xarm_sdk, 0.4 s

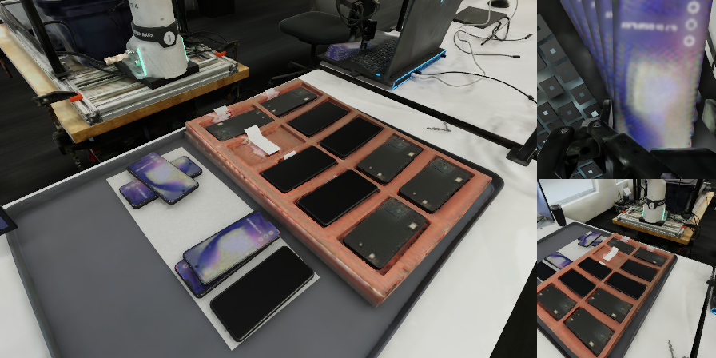R 335 590 51, 1 -1 -100, -86 51 -1, 81. Camera 858 -480 466, -47 54 -69, 74 67 2
arm.set_servo_cartesian([335.1, 590.1, 51.5, -179.4, -0.2, -120.5])
arm.set_gripper_position(787)

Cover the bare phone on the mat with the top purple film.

arm.set_servo_cartesian([335.8, 590.5, 52.2, -180.1, -0.3, -120.6])
arm.set_gripper_position(573)
